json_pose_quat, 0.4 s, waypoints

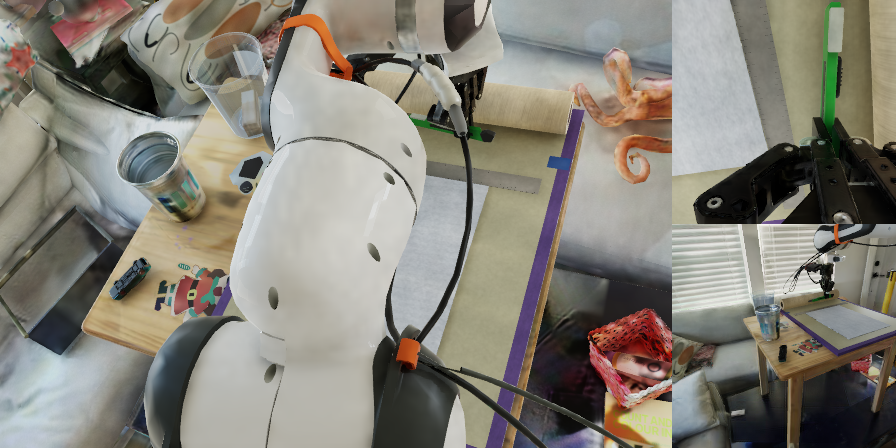R 713 -132 62, -5 -3 -100, 91 -41 -4, 7. Camera 151 -179 724, 51 26 -82, 13 -97 -22
{"arm": {"position": [0.713, -0.132, 0.062], "rotation": [0.002, -0.840, -0.542, 0.030], "gripper": 0.007}}

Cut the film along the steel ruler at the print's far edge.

{"arm": {"position": [0.717, -0.095, 0.047], "rotation": [0.009, -0.861, -0.508, -0.011], "gripper": 0.000}}
